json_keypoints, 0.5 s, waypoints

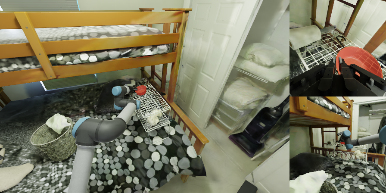R 870 350 405, 90 -4 -44, 11 -94 31, 7. Camera 29 -232 1075, 70 40 -60, 49 -87 0
{"arm": {"points": [762.5, 355.1, 457.5, 868.6, 363.1, 400.3, 871.6, 337.2, 408.9]}}

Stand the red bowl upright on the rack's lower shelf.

{"arm": {"points": [761.7, 358.6, 472.8, 868.2, 363.8, 416.9, 870.6, 345.0, 423.2]}}
